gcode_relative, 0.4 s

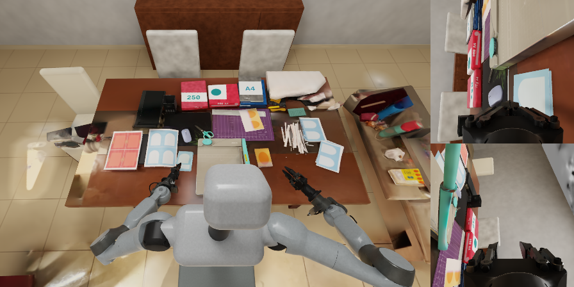R 326 -353 340, 77 64 -2, 7 -4 100, 40. L 482 236 77, 87 -28 -41, -42 2 -91, 2. Camera -114 13 1398, 49 0 -87, 0 -100 0

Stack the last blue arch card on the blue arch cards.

T1 G91 G1 X0.0 Y0.0 Z0.0 A0.0 B0.0 C0.0 S40.3
T2 G91 G1 X-3.9 Y0.8 Z-19.0 A0.1 B0.2 C0.2 S26.4
